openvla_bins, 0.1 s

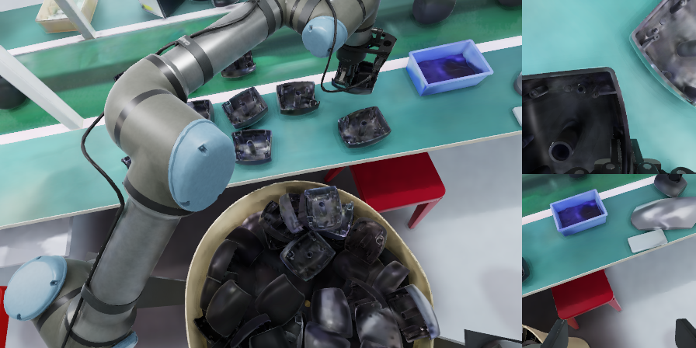R 596 -74 318, 15 -13 98, 98 14 -13, 87. L 247 -256 824, 16 42 89, -49 82 -30, 10. Camera 766, -10 -39 -91

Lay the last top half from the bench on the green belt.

128 128 128 128 128 128 254 128 128 128 128 128 128 0
